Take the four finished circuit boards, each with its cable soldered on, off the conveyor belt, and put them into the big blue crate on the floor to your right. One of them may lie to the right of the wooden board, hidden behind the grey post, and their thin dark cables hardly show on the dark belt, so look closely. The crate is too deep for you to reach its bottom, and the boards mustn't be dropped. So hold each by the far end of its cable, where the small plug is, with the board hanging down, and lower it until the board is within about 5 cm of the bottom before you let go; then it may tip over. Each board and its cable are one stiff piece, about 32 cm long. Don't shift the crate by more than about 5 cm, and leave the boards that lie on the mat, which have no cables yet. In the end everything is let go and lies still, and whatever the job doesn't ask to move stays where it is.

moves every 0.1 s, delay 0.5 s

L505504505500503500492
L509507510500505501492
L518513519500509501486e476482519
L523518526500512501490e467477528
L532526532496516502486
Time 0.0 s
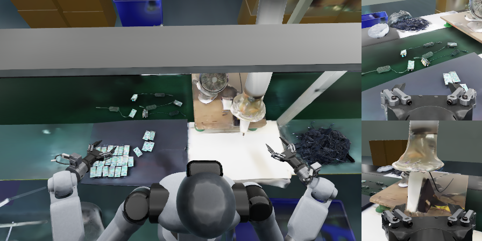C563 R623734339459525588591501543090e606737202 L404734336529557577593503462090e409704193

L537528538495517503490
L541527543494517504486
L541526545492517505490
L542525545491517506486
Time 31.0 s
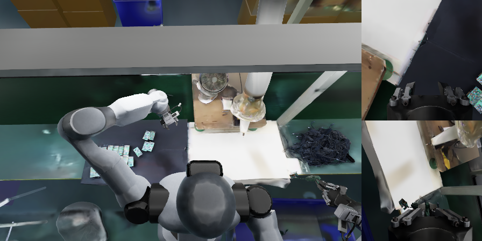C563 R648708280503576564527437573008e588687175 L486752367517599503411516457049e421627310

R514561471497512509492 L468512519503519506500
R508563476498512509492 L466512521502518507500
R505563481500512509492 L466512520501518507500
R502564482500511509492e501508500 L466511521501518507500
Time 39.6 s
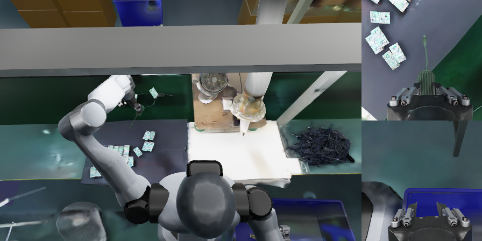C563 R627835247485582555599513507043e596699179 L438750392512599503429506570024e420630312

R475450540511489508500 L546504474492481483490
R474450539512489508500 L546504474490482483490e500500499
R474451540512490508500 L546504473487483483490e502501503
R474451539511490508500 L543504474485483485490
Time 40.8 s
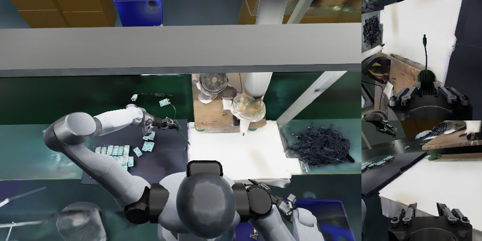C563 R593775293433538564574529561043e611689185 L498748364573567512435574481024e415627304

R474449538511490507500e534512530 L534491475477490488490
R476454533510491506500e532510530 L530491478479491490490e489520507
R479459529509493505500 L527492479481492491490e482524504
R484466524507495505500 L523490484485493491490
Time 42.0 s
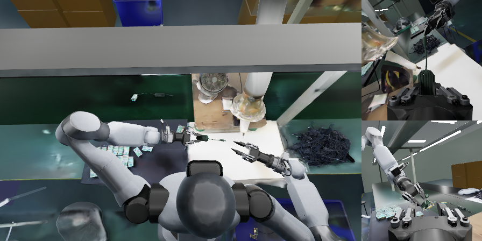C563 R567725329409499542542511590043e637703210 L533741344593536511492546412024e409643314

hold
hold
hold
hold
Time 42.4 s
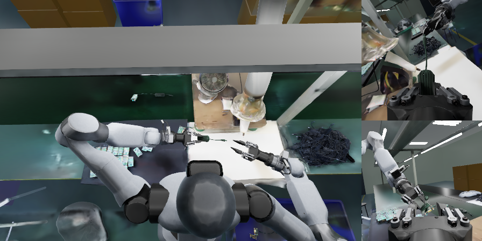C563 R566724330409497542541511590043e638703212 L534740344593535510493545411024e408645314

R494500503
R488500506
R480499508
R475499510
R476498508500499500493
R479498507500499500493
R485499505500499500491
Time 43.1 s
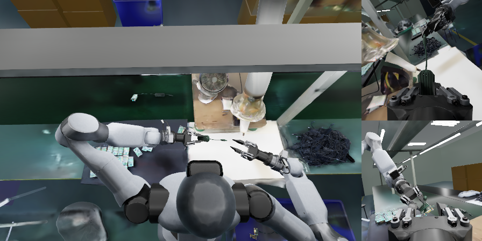C563 R565724331410497543542512590043e639703213 L534740344593535510493545411024e407645314

R488499503501499500494
R494499502501499500465
R497499500500499500467
R499500499500500500479
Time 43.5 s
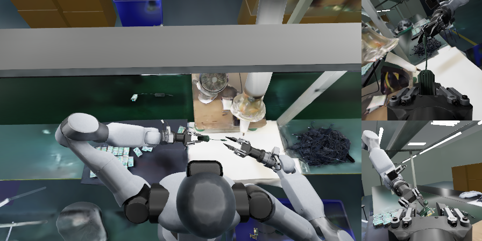C563 R556724335410497543542512590039e642703218 L534740344593535510493545411024e407645314

R500500500500500500492
R500500500500500500492
R500500500500500499492
hold
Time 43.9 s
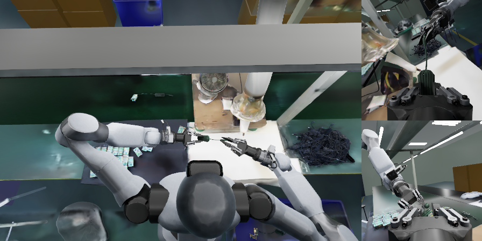C563 R552724336409497542541512590015e644703221 L534740344593535511493545411024e407645314

hold
hold
hold
L500500500500500500517
L500500500500500500517
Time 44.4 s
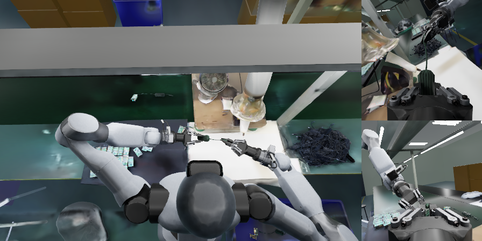C563 R552723336409497542541512590008e644703221 L534740344593535511493545411024e407645314

L500500500500500500514
hold
hold
hold
hold
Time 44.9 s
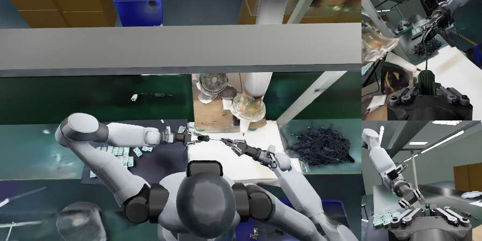C563 R552724336409497542541512590008e644703221 L534740344593535511493545411030e407645314

R506498496499501500492 L495499500500500500517
R513496491497502499492 L490497500500500500517
R523493484495504498492 L482496502499499500511
R530491479493505497492 L477495504499498501500e471509474
R542489474491508494492 L471498512498495502500e467513469
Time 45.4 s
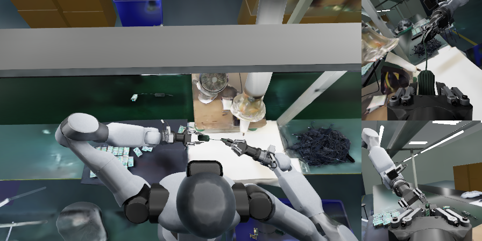C563 R552724336409498542541511590008e643703220 L534740344593535511493545411039e407645313

R550488469490510492492 L468498518497493501500
R556487468489514490492 L465506528495491502500
R557487469488516488492 L465512536493488503500
R557486469489517486492 L465514540493487504500e487510486
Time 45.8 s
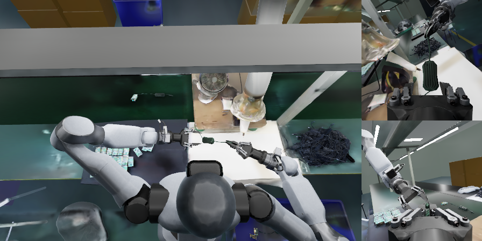C563 R560722331411502545545516588008e637702210 L529739343593535510493544411055e403645309

R558485469490518485492 L464515539493487505500e487511487
R560484469490519484492 L465513540493487504500
R560484469490519483492 L464514539493487504500
R559484468490519483492e460466489 L462515539493487504500
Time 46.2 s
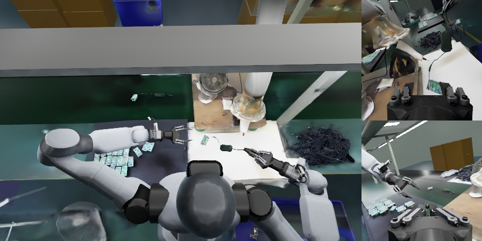C563 R581718320421521558561523575008e619695191 L516740351591538517502538407055e394648298

R558483466491519484492e463470493 L462515538493487504500
R557486464491518485492 L462514538493487504500e497506499
R557487462492517487492 L462514537492487504500e497507500
R555493459493516489492 L462513537492487503500
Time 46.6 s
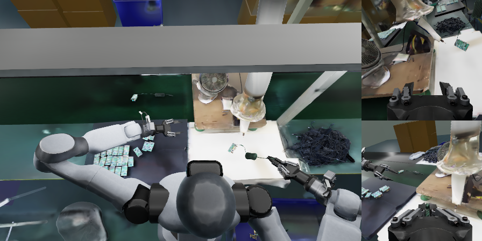C563 R605712308446545571583517553008e600683179 L501745365584545529517528405055e391651294

R554498457493516491492 L461512537493487503500
R552507456493515494492e492502499 L460513536493487504500
R550515455494514496492e498507499 L461512536493488504500
R544525457496513500492 L461512535493488504500
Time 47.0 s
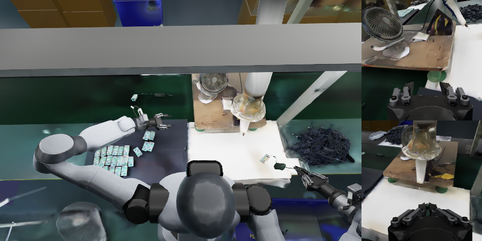C563 R630706295478563575596501528008e586673176 L486751379576553538534518408055e390652294

R541534458496512502492 L460512535493487504500e503505510
R535544461496511503492 L460512535493487504500e504507510
R530551465497511505492 L460511535493486504500
R521557470498510507492 L460512535493486504500
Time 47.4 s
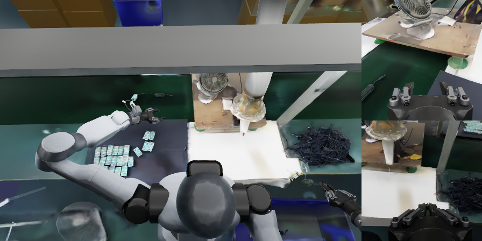C563 R652707278502572570599490507008e580670175 L470757393566561545550509414055e391653296

R517561473498510507492 L460511534493487504500
R511564478499509507492 L458512533493487505500
R507566481500509508492 L458511534494486505500
R502567485500509508492 L459512533494486504500e510512518
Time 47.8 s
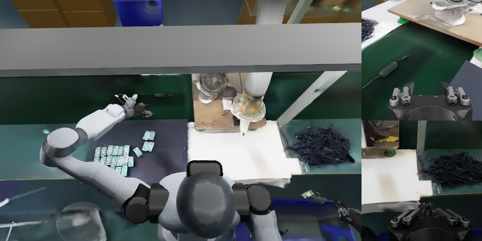C563 R669721261512576564599492490008e580673175 L453762406554569548565503424055e393654301

R499568486500509508492 L458513532494486504500e511515519
R495569488500509508492 L462513530495486504500
R494569489500510508492e505517502 L466513527496487504500
R491568491500510507492e505514502 L470514522496489504500
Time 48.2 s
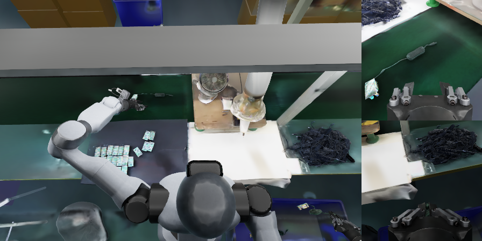C563 R676746251514579560597501476008e583681174 L437767418540577550579499438055e397655308

R489569490499509507492 L472514519496491504500
R487569491500510507492 L479511516498493503500
R488568491500510506492 L483509513499494502500
R487568489499511506492e504524506 L487508509498495502500
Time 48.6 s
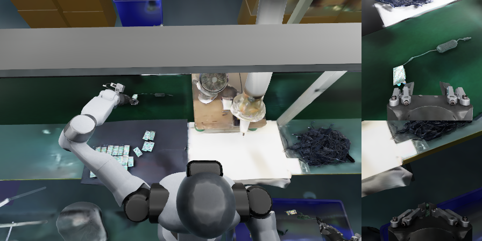C563 R676773245514581557592510463008e584692175 L421772429526583549589498455055e402660316

R488568489499511505492e506522507 L490506508499496501500
R487569489498511505492 L496502505
R488569489498511505492 L498501501
R488568489498511505492 Le506496503
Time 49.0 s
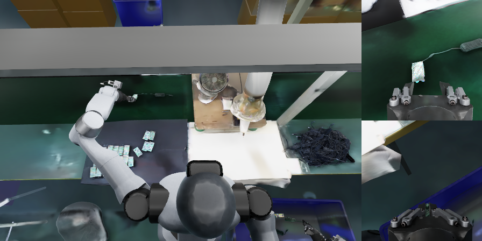C563 R673801240515583554585518450008e585701176 L410777436517586548594500466055e406665322

R488569488498512504492e504533515 Le507496504
R487569490498513503492e505533517
R487569490497512504492
R488567492497512503492
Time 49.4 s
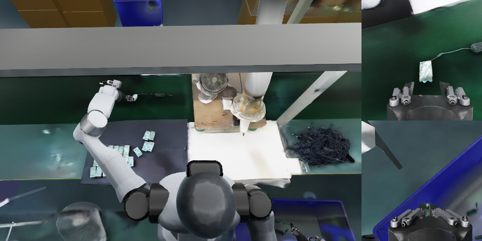C563 R669828235518585550574521436008e585713179 L407779438514587548596501470055e408668325

R489565492496512503492
R486560493496511503492
R487555494496511502492
R488549495496510502492 Le506496504
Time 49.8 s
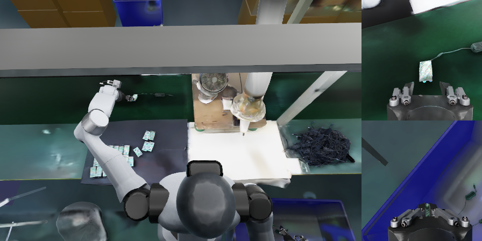C563 R665856230523587543560522423008e585727186 L407780438514587548596501471055e409667326

R487545496496510502492e508523527 Le506496504
R490538496496509501492e509519525
R491532497496507501492
R492526497496506501492
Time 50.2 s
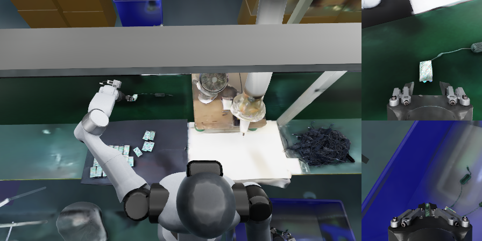C563 R661881227527590534545520413008e586742197 L407779438514587548596501471055e410667326

R494521498497505501492
R497515500498503500492
R499512500499503500492
R500506500
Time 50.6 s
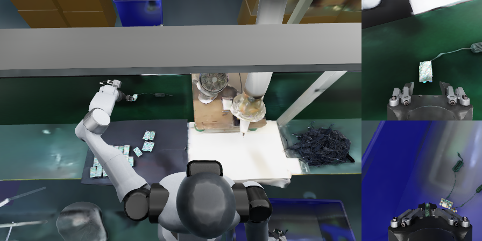C563 R657898225530592525532515407008e587752208 L407779438514587548596501470055e411666326

R501501501 Le505498503
R502499501 Le504498503
R502499501
R502500501
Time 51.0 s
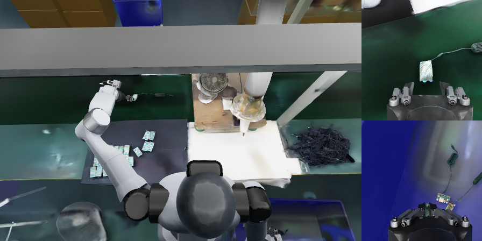C563 R654906224530593520525512404008e588757215 L407780438514587548596501471055e411666327

R502500501
R502499501
R502499502
hold
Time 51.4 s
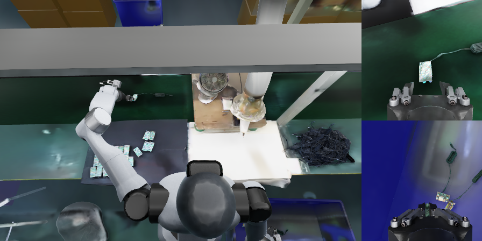C563 R654907223530593519524512404008e589758217 L407779438514587548596501471055e412665327

hold
hold
hold
hold
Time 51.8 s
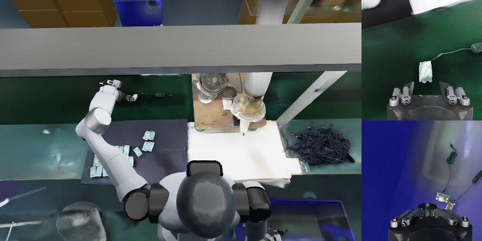C563 R654907224531593519524512404008e589758217 L407779438514587548596501471055e412665327

R500500499499500500536 L501503503
R500500500499500500536 L502507506
R499500501500499500529 L504515510
R498501499500500500511 L505519514
R498493498 L505520515
R498484499 L503519514
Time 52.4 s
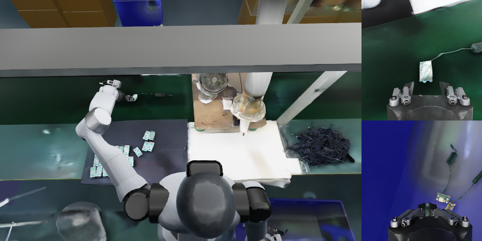C563 R654906224531593519524512404011e589758217 L407779438514587548596501471055e412666328

R497468499 L503517512
R497457499 L502515511
R498455500e483467459 L502512509
R500459502e492467465 L501510508
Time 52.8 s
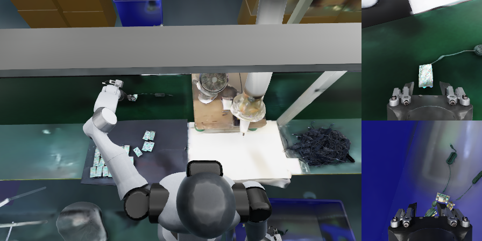C563 R654906224531593519525511404043e588757215 L409785443514587548596501470055e416672331

R497470503 L501508506
R497479503 L500507505
R498490502 L500504502500500500460
R501496500e504494496 L500503500500500500460
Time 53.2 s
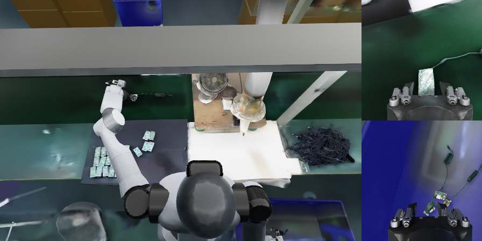C563 R652894221530594518523511403044e580749203 L410791448514587548596501470055e421682335

Re505496498 L500501499500500500460
L500501499500500500467
L500502499500500500467
L499502499500500500467
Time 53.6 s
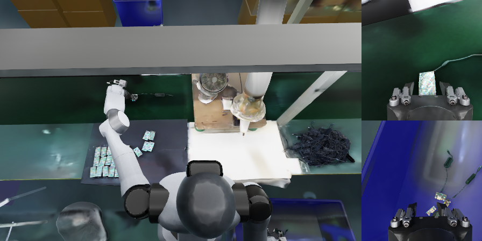C563 R651883222531593519525511404044e577740193 L410794450514587548596501470050e424688337

hold
hold
hold
hold
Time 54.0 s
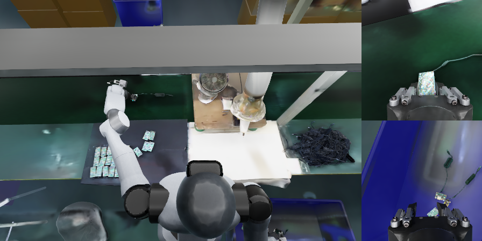C563 R651882222531593519524511404044e578739193 L411794450514587548595501470034e424688337

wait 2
R498494505502497500500 L499496499
R496489509504494500500 L499490499
R493479515506489499500 L500479499
R489472520508486498500e514469481 L500470501
R484462527511481498500e518460478 L503461499
R478456531512476498500 L505457495500500499490
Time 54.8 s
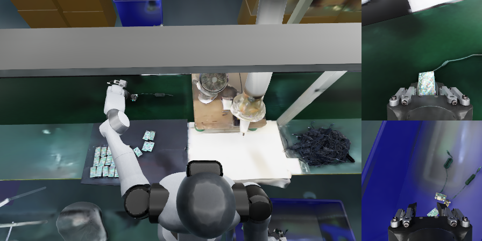C563 R651882222531593519525512404044e579738192 L411794450514586548595501470034e424687337

R477451533513476497500 L517456486499502495490
R477448536514477496500 L525459477498504493490
R477446537514477495500e518462489 L533470469498505491490
R476446536514476494500e521463492 L539479465498505490490
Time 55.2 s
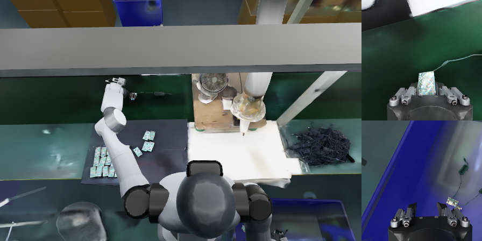C563 R648872230528590535541521411044e581729187 L410786449514587548595501470034e421679335

R473447535513476495500 L541489462498506490490
R473448534513478495500 L542491462498506491490
R475446535514478494500 L541494461498505491490e487482482
R475446535514478494500e515476500 L541494462499506491490
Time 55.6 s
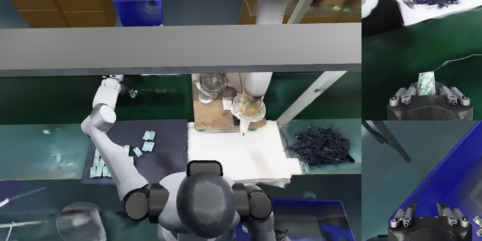C563 R639851244516579559569534436044e586715180 L417771442521586546594494467034e416664329

R475446535514478494500e517477501 L539496460499506491490
R473447534514478494500 L539496460499505491490
R474447534514478493500 L539496460499505492490
R475447536514478493500 L539495460499505492490
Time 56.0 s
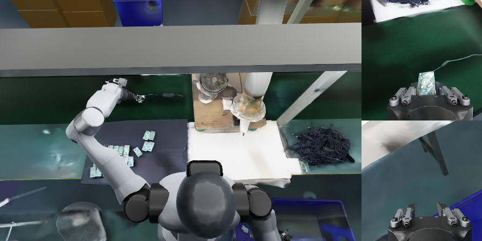C563 R627829258498564577588537471044e592702178 L434767428536583542590481460034e409655321

R475446537515478493500 L539495460500505492490
R474446536515478493500e503503501 L538496459500505492490e482505482
R473448536515478492500e501509501 L538496458499505492490e482507483
R475447539517478491500 L540495460500504491490
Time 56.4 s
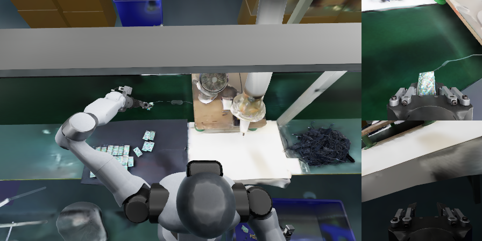C563 R616807272477548585594532508044e598695179 L450766412549579538584470454034e403651313

R473447539517477491500 L540495460500505492490
R472448538516477491500e516517510 L538496458499505493490
R471449537517478491500e517522512 L536496459500504493490
R472448539518479491500 L536497457500504492490e488512489
